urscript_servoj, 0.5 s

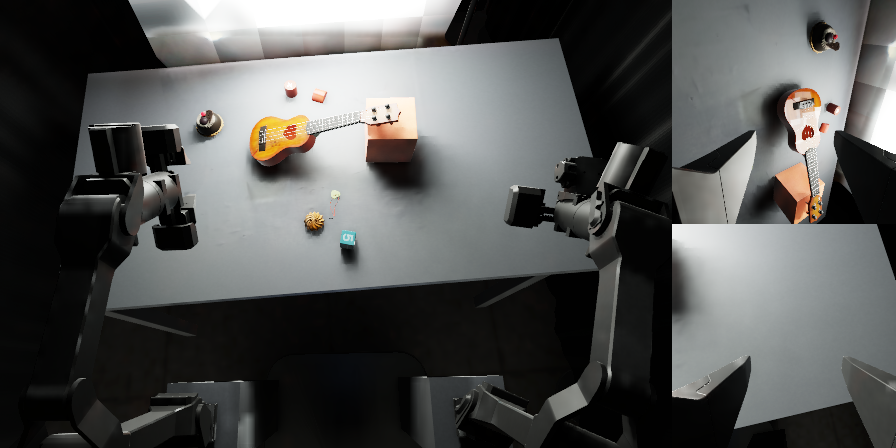R joints -24 84 74 -51 -8 -13, 337 -377 186, 49 -8 -87, -17 -99 -1, 60. L joints 0 85 80 -49 6 -93, 386 231 227, 59 -10 -80, 81 5 59, 52. Camera 74 -19 866, 34 1 -94, -2 -100 -2
servoj([-0.4201, 1.4727, 1.2884, -0.8867, -0.1337, -0.2189]) # right
rq_move(78) # right
servoj([-0.0050, 1.4787, 1.3905, -0.8484, 0.0996, -1.6188]) # left
rq_move(101) # left

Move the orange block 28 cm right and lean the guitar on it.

halt
